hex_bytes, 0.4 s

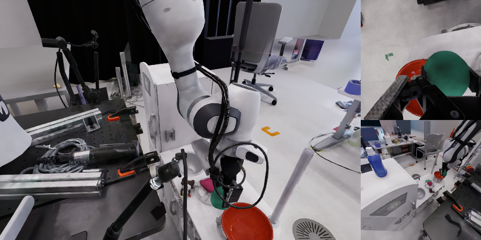R 125 525 360, -9 97 -22, -22 19 96, 57. Camera 701, 0 55 83, 100 0 0

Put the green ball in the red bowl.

6016038928BB7EC7ACD13
